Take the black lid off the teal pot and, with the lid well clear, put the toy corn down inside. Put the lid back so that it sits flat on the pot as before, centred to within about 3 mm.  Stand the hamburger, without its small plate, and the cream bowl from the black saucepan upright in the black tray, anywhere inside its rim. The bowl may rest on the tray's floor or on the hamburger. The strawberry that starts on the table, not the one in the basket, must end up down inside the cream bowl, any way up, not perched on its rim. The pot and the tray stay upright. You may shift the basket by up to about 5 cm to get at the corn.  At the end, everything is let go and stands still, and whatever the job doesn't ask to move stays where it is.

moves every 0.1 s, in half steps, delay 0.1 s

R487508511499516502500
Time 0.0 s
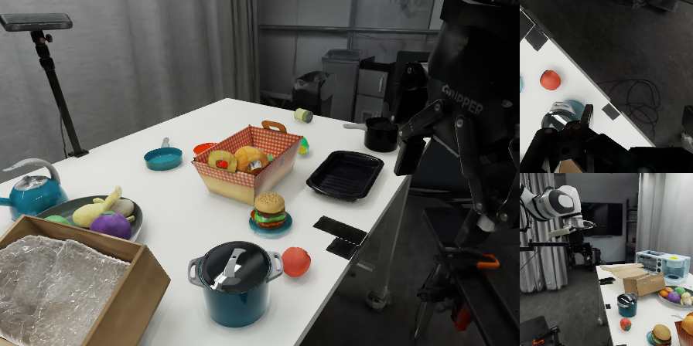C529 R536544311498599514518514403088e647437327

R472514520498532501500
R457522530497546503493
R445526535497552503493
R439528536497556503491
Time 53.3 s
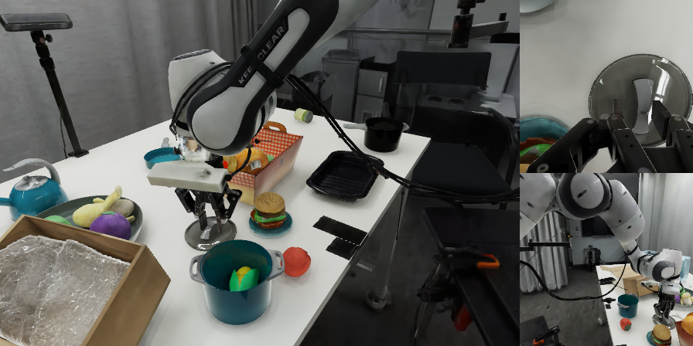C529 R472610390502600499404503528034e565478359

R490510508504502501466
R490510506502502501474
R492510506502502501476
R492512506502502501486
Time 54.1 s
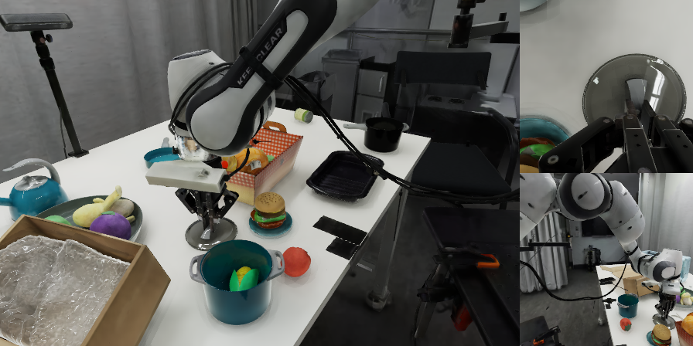C529 R471610391501600499404502529011e565478359

R499512502
R499512502
R499512502
R499512502
R499510502
R499510502
R499510502
R499510502
R499510502
R499510502
R499510502
R499482502
R499454502
R501408498
R504362493504500499490
R518332470505500497490
R527362468503500495490
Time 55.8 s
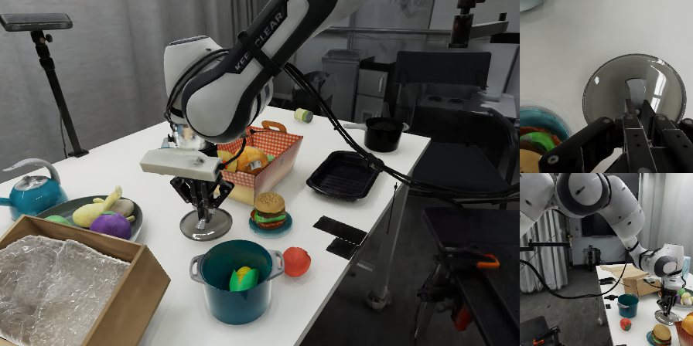C529 R468599392499600501404499529011e567474357

R542364451504500493490
R556392434504500493490
R566406420504500493490
R573430410504500493490
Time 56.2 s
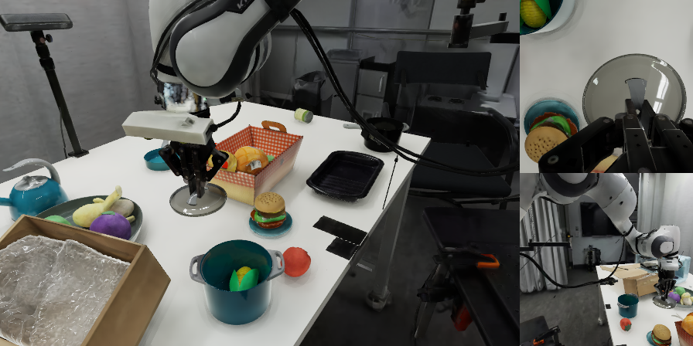C529 R468583384499600502404498529011e572464352

R579446405506500493490
R580460409506500493490
R579472413508500494490
R576480416509500496490
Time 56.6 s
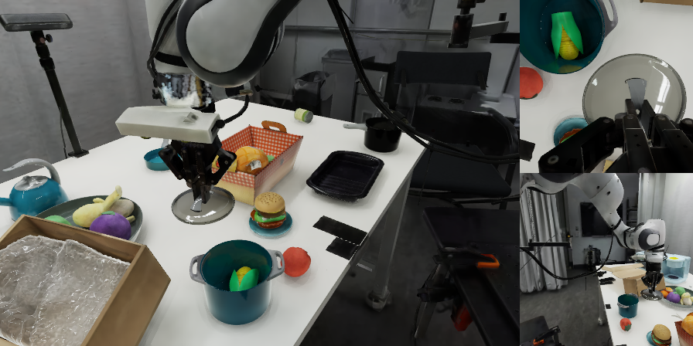C529 R475579369502600502404501529011e577457346

R569484419509500498490
R566490422510498501490
R559494431508498500490
R554494442508498502490
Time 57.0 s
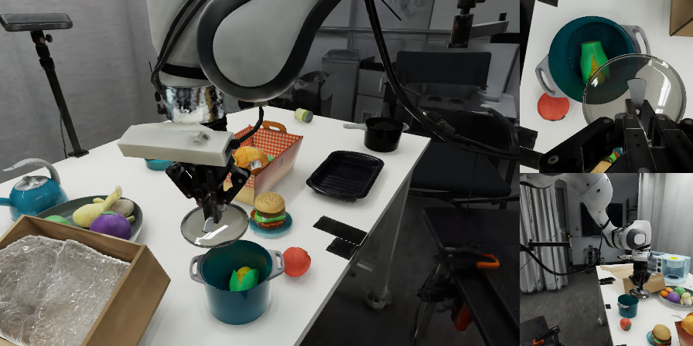C529 R481580356503600503404502529011e581454341

R548494452508498502490
R540490465508498502490
R535494478508498502490
R528496487505498503490
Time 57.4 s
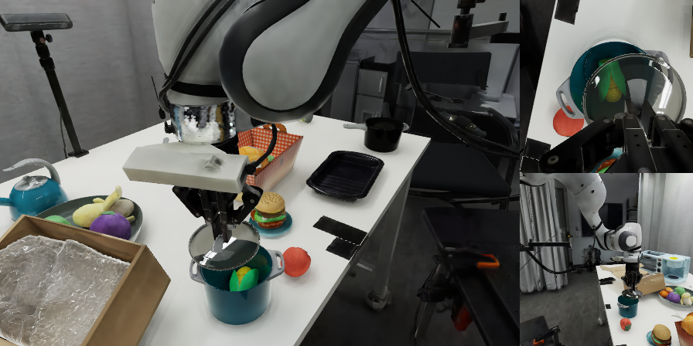C529 R484583349504600505404502529011e582452339

R524498494505498503490
R522498495
R520500495
R518502494
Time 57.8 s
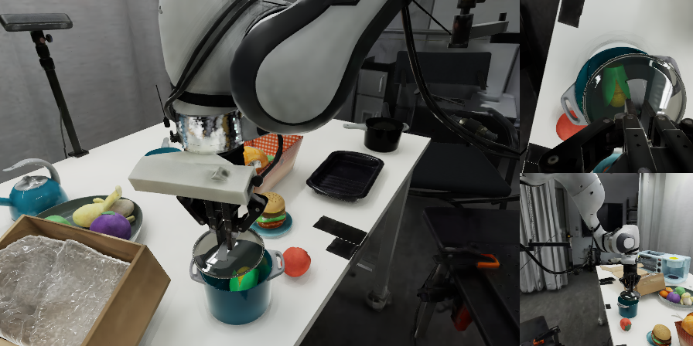C529 R486585349503600505404502529011e582452338

R516504494
R514500495
R513496497
R511492499
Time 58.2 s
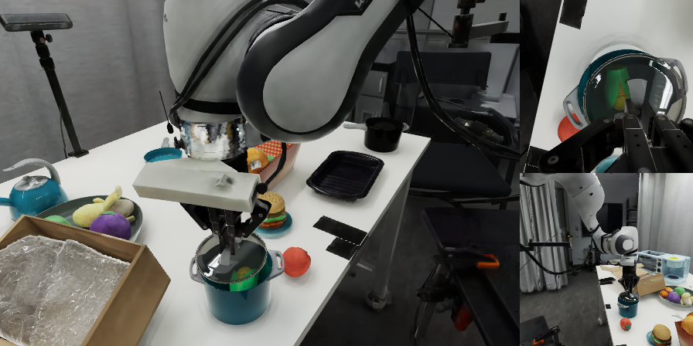C529 R486586348503600505404502529011e582452338

R510490501
R510490501
R510490501
R511490499
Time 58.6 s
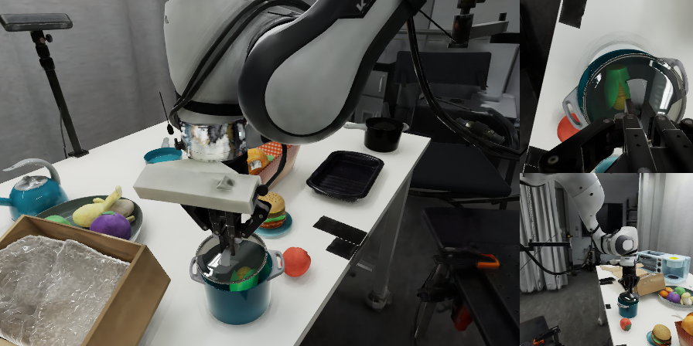C529 R486587348503600506404501529011e582452338

R511488497
R509488498
R506490500
R504494501
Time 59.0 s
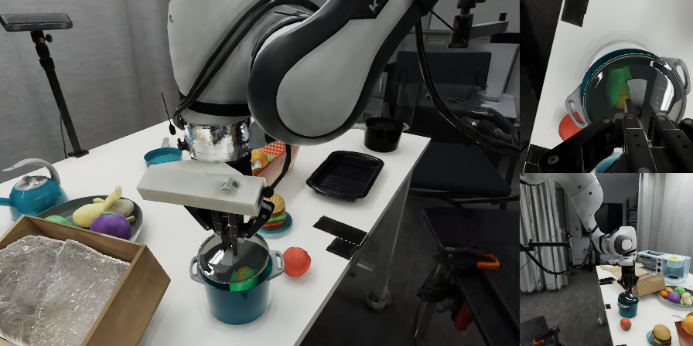C529 R487585348502600507404500528011e583451338

hold
hold
hold
R498502501
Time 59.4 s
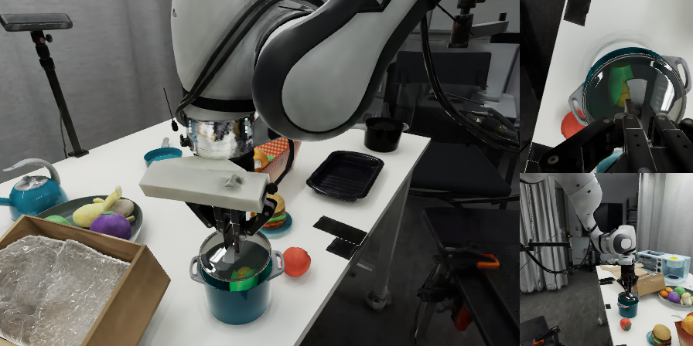C529 R488585348502600507404500528011e584451338

R496502501
R496502501
R496502501
R496502501
R496502501
R496502501
R496502501
R496502501
R496502501
R496502501
R498508501
R499514502
R501518502
R501520502
R501520502
R503520503
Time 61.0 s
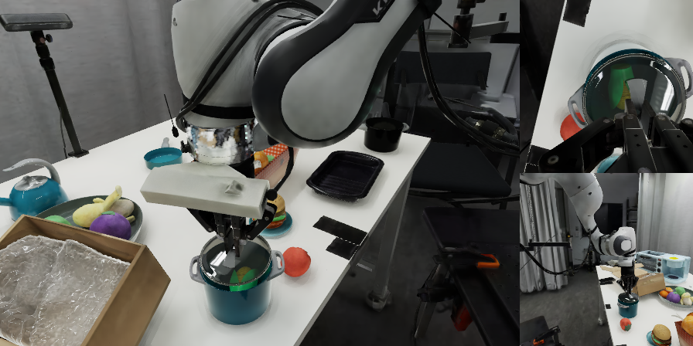C529 R488587348502600507404500528011e583452338

R503514505
R503508505
R503504505
R503502505
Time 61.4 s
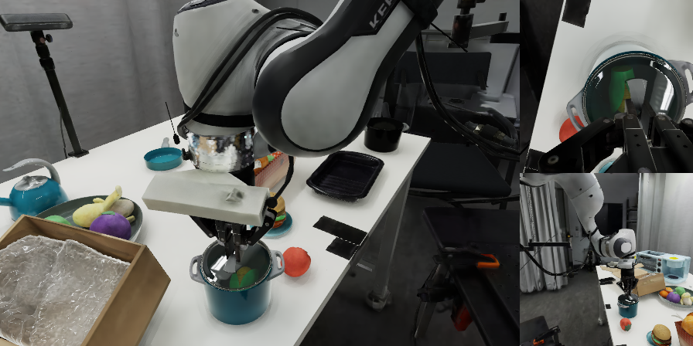C529 R488589348502600507404500528011e582452338

R503500505
R503500505
R503500503
hold
hold
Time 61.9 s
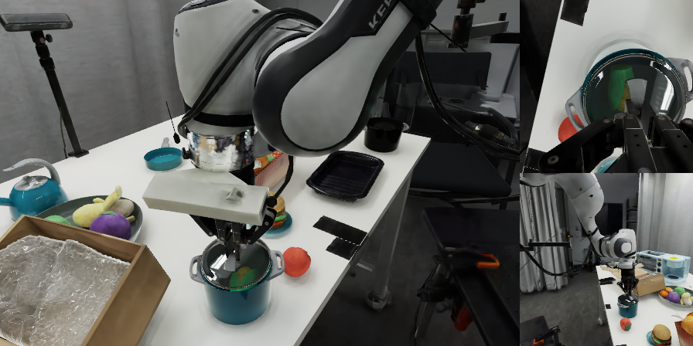C529 R488589348502600507404500528011e582452338

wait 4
R501498498
R501498496
R500498494
R500498492
R501498490
R501498488
R500498485
R500498484
R500498485
R501498488
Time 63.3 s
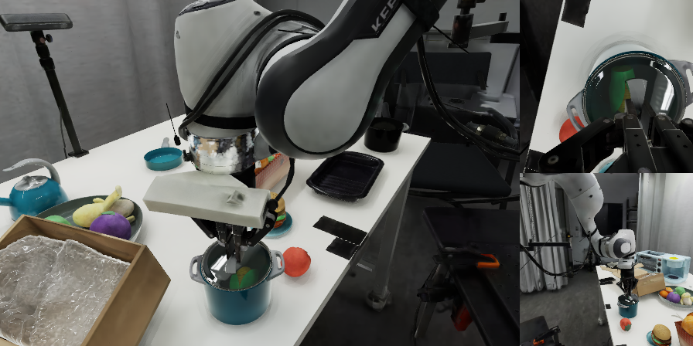C529 R488590347502600507404500528011e582452338

R501498490
R501498490
R500498492
R502498494
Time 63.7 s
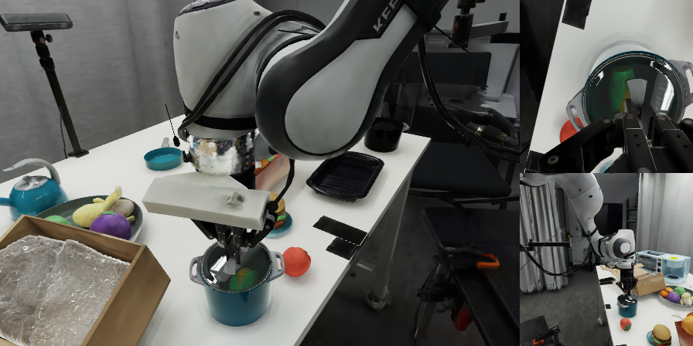C529 R488590346502600507404500528011e582452338

R501498496
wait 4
R501496496
R501496496
R502496494
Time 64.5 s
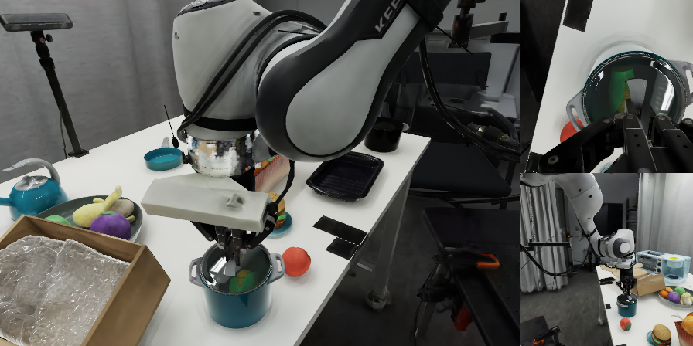C529 R488589346502600507404500528011e582452337

R502496494
R502496494
R503496497
hold
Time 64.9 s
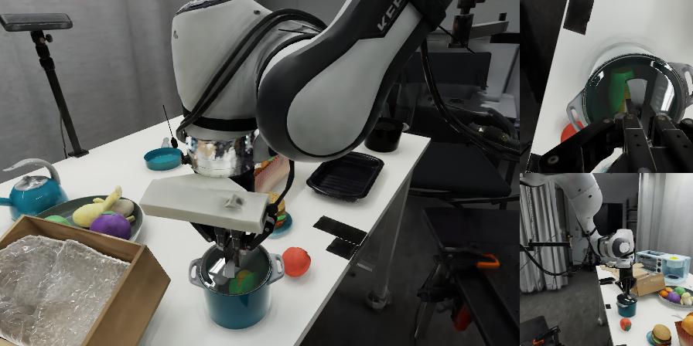C529 R488589345502600507404500528011e582452337

hold
hold
R502498501501500498524
R502498501501500498524
R502500501501500498524
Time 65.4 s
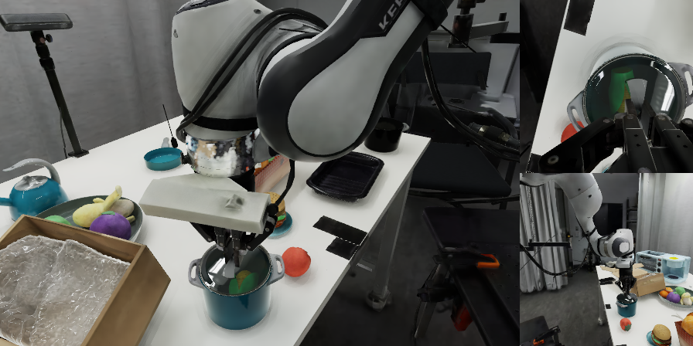C529 R488589345502600507404500528021e582452337

R502500501501500498515
R502500501501500498505
hold
hold
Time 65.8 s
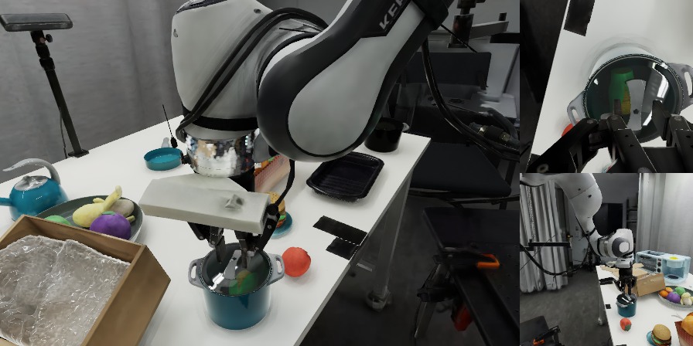C529 R488589345502600507404500528036e582452337

hold
hold
hold
hold
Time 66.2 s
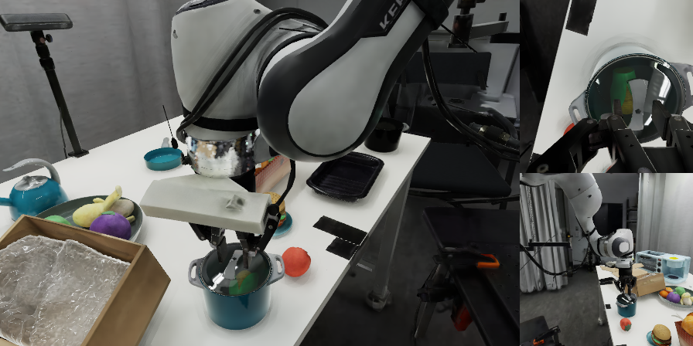C529 R489589345502600507404500528036e582452337

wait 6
R500476508504492501506
R503452513506484500506
R512452540510474501514
R523458564510468501508
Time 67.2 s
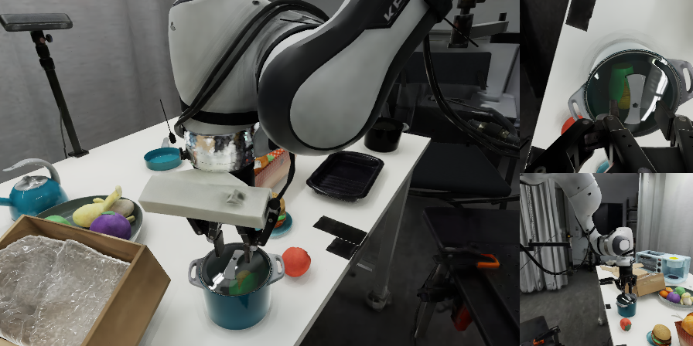C529 R488585346502599510403499523043e584451337

R531474578510466501507
R541492587509464498509
R543504590508462500509
R538510584508464502508
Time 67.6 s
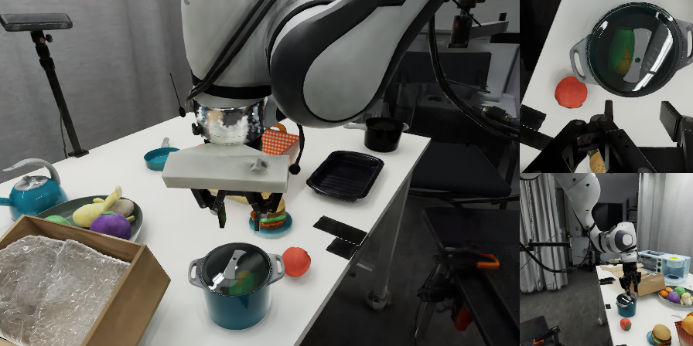C529 R492581359502598517400500508060e588448339

R536514584507462504509
R535516581509462504509
R534516577507462506507
R534516577507462506508
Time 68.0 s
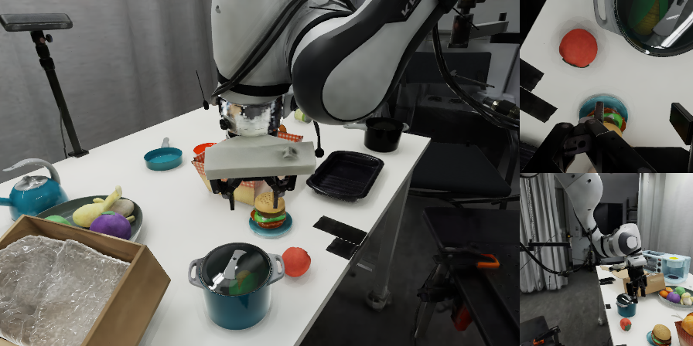C529 R496583373499597523400501492069e589447342

R533516579507460506509
R532516576507462504509
R528516567507466504508
R523516556505470505506
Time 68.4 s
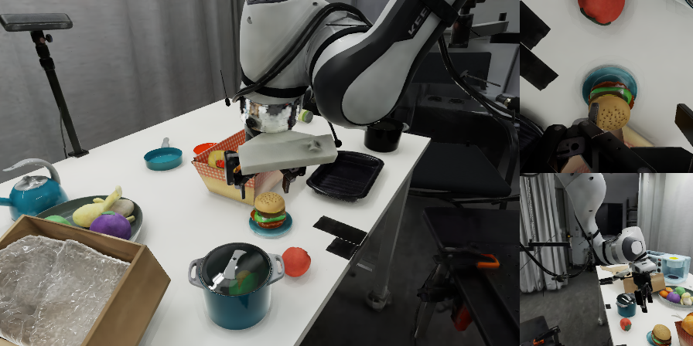C529 R501585386495596528403502476078e590447345

R518516542503472505505
R513514530501476504500
R510516523501480504505
R506518518501482504505
